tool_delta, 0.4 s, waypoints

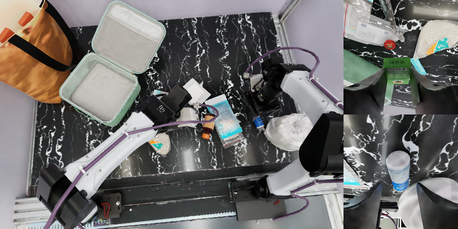R 343 728 163, 2 99 -15, 95 2 30, 57. L -55 665 128, 6 99 14, 17 13 -98, 34. Camera 768, 0 97 23, 100 0 0

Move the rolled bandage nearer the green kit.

R505502522498497498499 L465466471518519478466
